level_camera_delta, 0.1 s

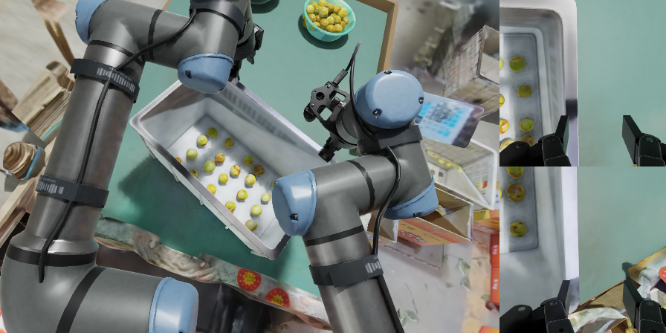R 299 542 286, 23 93 27, 60 -36 72, 49. L 73 538 471, 23 93 27, 60 -36 71, 50. Camera 858, 15 92 35, 99 -16 0

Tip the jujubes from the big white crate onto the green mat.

R500500500500500500501 L501502501500500500502
